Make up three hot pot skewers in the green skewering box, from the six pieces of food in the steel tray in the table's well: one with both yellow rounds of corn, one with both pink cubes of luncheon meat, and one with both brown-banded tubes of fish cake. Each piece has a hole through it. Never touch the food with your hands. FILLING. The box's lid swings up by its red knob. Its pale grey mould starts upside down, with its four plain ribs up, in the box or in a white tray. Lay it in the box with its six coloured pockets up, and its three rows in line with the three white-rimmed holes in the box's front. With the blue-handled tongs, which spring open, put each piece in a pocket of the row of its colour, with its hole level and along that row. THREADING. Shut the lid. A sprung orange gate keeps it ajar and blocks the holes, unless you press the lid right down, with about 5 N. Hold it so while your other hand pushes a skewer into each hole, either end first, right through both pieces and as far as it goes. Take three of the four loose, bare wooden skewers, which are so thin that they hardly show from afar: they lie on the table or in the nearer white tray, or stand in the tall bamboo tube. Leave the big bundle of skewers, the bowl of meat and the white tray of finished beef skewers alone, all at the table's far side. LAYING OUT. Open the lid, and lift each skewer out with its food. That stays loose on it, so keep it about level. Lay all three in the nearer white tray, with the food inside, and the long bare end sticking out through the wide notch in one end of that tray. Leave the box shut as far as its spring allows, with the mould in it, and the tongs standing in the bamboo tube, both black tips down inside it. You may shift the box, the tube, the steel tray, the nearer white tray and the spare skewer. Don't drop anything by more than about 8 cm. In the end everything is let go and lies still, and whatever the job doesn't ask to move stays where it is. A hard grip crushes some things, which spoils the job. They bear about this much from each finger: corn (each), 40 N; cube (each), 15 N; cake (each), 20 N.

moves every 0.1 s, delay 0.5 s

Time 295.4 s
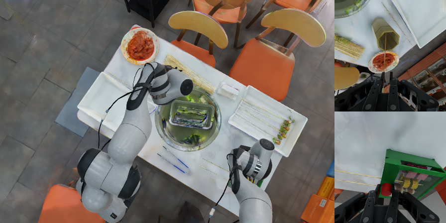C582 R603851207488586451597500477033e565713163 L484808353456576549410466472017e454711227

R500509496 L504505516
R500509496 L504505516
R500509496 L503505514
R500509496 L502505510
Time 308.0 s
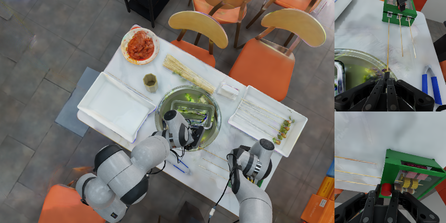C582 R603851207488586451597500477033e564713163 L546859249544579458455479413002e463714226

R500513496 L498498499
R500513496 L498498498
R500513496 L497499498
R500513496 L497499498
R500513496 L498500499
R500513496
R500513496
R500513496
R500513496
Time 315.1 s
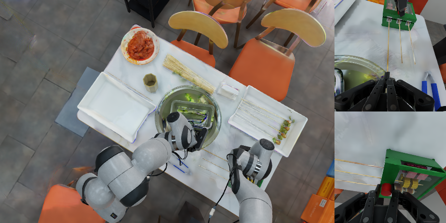C582 R603851207488586451597500477033e564713163 L550857246545579458456479413002e464714225

R500510496 L500506499
R500510496 L501505499
R500510496 L501504500
R500510496 L502502501
R500510496 L503500502
R500510496 L503500502
R500510496 L503499502
R500510496 L503500502
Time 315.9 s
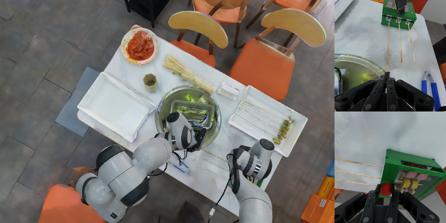C582 R603851207488586451597500477033e564713163 L550858246544579458456478413002e464714225

R500510496 L502500501
R500510496
R500510496
R500510496
R500510496 L504501498
R500510496 L506502497
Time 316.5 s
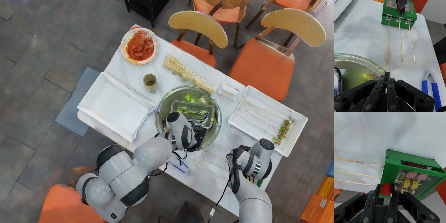C582 R603851207488586451597500477033e564713163 L550859246544579458456479413002e465715225

R500510496 L506502497
R500510496 L507502497
R500510496 L508502496
R500510496 L507501497
R500510496 L508502496
R500510496 L509502496
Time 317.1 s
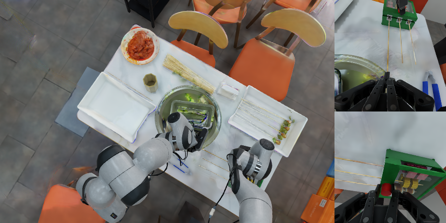C582 R603851207488586451597500477033e564713163 L551859246544579458456479413002e465715225

R500510496 L508502496
R500510496 L508502496
R500510496 L508502496
R500511496 L508501496
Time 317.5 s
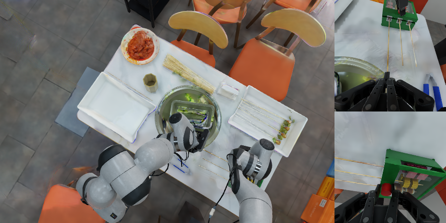C582 R603851207488586451597500477033e564713163 L553859245544579458456479413002e466715225

R500511496 L509501495
R500511496 L509501495
R500511496 L508501495
R500511496 L509501496
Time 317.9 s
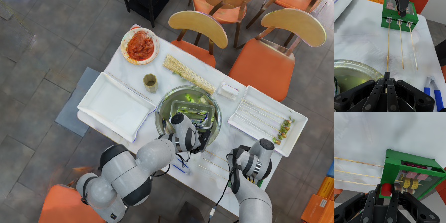C582 R603851207488586451597500477033e564713163 L555859244544579458456479413002e467716225

R500511496 L509501495
R500511496 L508501496
R500511496 L509501496
R500511496 L509501496
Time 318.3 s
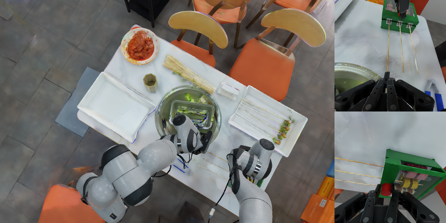C582 R603851207488586451597500477033e564713163 L557859242544580458456479413002e468716225

R500511496 L508501496
R500511496 L509501496
R500511496 L509501496
R500512496 L509501496
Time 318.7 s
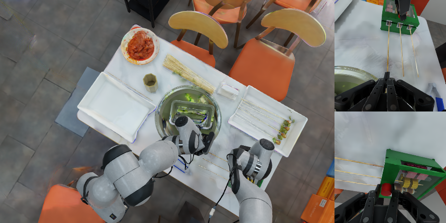C582 R603851207488586451597500477033e564713163 L560859241544580458456479413002e469717225

R500512496 L509501496
R500512496 L509501496
R500512496 L508501496
R500512496 L508501496
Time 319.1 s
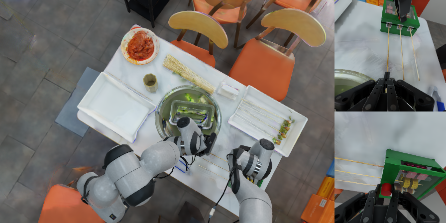C582 R603851207488586451597500477033e564713163 L562859240544580458456479413002e470717225

R500512496 L509501496
R500512496 L508501496
R500512496 L509501496
R500512496 L509501496
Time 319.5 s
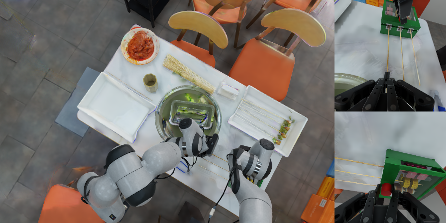C582 R603851207488586451597500477033e564713163 L564859239544579458456479413002e471718225

R500512496 L508501496
R500512496 L509501496
R500512496 L509501496
R500512496 L508501497
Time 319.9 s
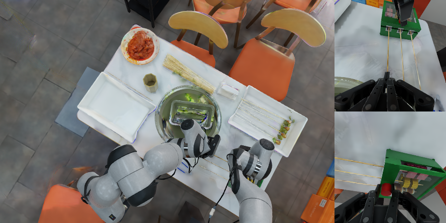C582 R603851207488586451597500477033e564713163 L567859238544579458456479413002e472719225

R500513496 L508501497
R500513496 L508501497
R500513496 L508501497
R500513496 L509501497
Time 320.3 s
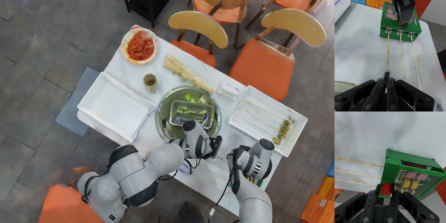C582 R603851207488586451597500477033e564713163 L569859236544579458456479413002e473719224

R500513496 L509501497
R500513496 L509501496
R500513496 L511501495
R500513496 L512501495
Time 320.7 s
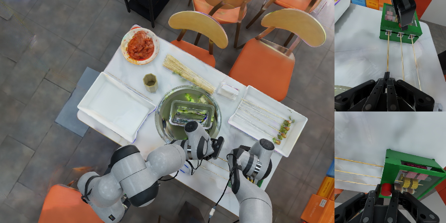C582 R603851207488586451597500477033e564713163 L571859235544579458456479413002e474720224

R500513496 L511501495
R500513496 L511501495
R500513496 L511502495
R500513496 L510502496
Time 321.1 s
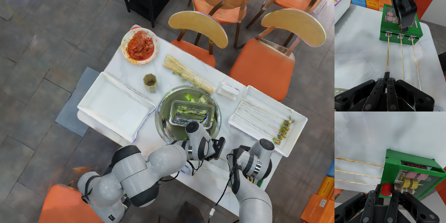C582 R603851207488586451597500477033e564713163 L573859234545579459456479413002e475720224

R500513496 L509502496
R500513496 L510502496
R500513496 L510502496
R500513496 L510502496
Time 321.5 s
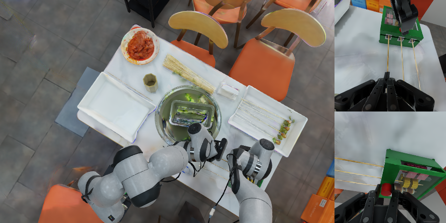C582 R603851207488586451597500477033e564713163 L576859233545579459457479412002e476721224

R500513496 L510502496
R500513496 L509502496
R500513496 L509502496
R500513496 L510502496
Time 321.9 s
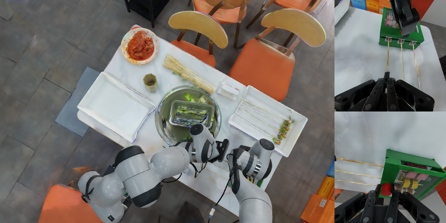C582 R603851207488586451597500477033e564713163 L578859232545579458457479412002e477722223

R500513496 L509502496
R500513496 L510502496
R500513496 L512502494
R500513496 L514502493
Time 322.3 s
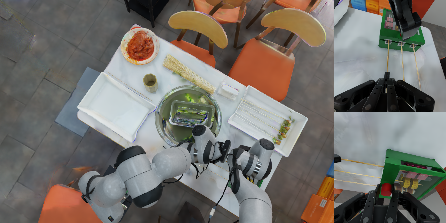C582 R603851207488586451597500477033e564713163 L581859230545579458457479412002e478723223

R500513496 L500500500
R500513496
R500513496
R500514496
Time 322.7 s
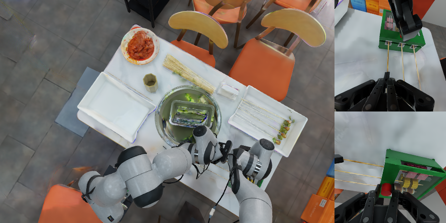C582 R603851207488586451597500477033e564713163 L581859230545579459457479412002e478723223

R500507496500498500511 L500500500500500500514
R500501496500498500511 L500500500500500500514
R500493496500498500511 L497495501500500500514
R501484496 L494489503
R502477496501498499510 L489480506
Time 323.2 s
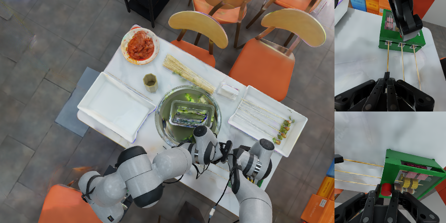C582 R603851207488586451597500477033e564713163 L581859230544580459457479412002e478723223

R502471496501498499510 L483471509
R502473495500498499509 L481470508
R501477494 L479473505
R501482494 L478478501
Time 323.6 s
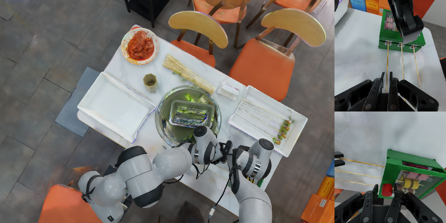C582 R602851207488586451597501477044e564712163 L582859230544579459457479412016e478723223

R501486494 L479482499
R501488494 L481486498
R502488494 L482489498
R501489495 L484492499
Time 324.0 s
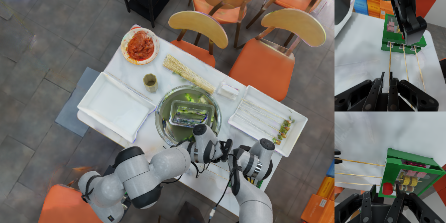C582 R603848207488586451597501478054e564711161 L582854233546579460457480412016e476721222

R501492496 L485493499
R500495497 L485493499
R500499497 L486493499
R499502498 L487493499
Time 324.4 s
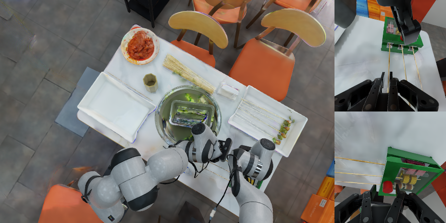C582 R603846207489586450598500479054e564711160 L580851233546579460457480412016e474718221

R499503499 L491494499
R500503501 L495496499
R500502502 L499498499
R501502502
